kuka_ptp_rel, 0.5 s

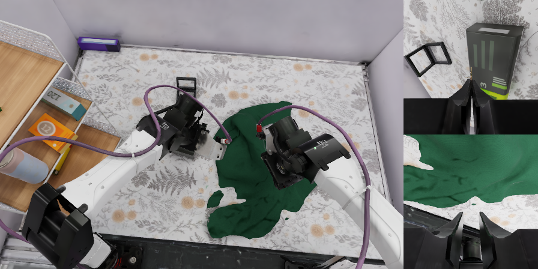R joints 30 90 74 -65 0 1, 237 -163 135, 14 7 -99, 51 -86 1, 20. L joints -32 98 76 -40 3 76, 365 111 131, 37 -28 -88, -86 24 -44, 1. Camera 54 50 854, 39 2 -92, 8 -100 2

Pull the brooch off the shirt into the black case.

R: PTP_REL {A1 -0.01, A2 0.06, A3 -0.02, A4 0.08, A5 0.00, A6 -0.01}
R: GRIP(19.9)
L: PTP_REL {A1 1.02, A2 10.65, A3 5.15, A4 9.88, A5 -10.45, A6 -3.62}
L: GRIP(0.0)
